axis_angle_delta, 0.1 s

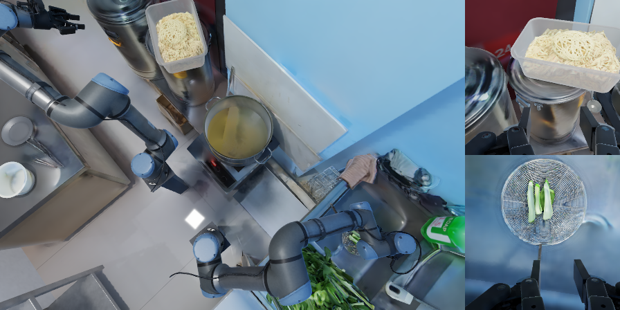R 627 -733 234, 1 -2 -100, -97 -24 0, 34. L 199 826 656, 81 -11 -58, -14 -99 0, 50. Camera 182 -223 1510, 16 19 -97, 77 -64 0

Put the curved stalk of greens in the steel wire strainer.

right position: -4.5 4.8 6.6; rotation: -0.83 -0.42 -0.37 2.9; gripper: 3.4
left position: 0.0 0.0 0.0; rotation: 0.89 0.44 -0.14 0.1; gripper: 5.0
